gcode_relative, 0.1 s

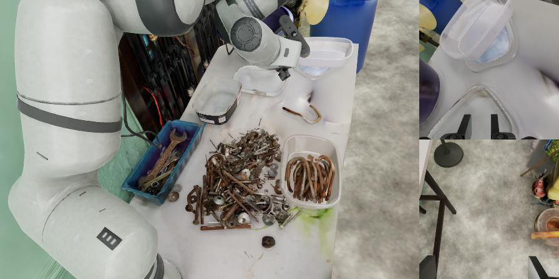R 349 -360 397, 48 -2 -88, 1 -100 3, 88. L 701 144 147, 71 -10 -69, -59 -62 -52, 22. Camera -109 5 702, 60 34 -72, 33 -93 -16

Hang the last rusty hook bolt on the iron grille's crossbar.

T2 G91 G1 X-14.2 Y-13.2 Z-9.5 A5.2 B1.5 C-8.2 S21.8
